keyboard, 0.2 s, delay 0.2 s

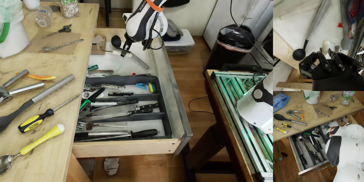R -38 558 758, -32 93 15, -25 7 -97, 28. Camera 666, 5 76 65, 100 -6 0

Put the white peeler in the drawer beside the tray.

> f12 x28
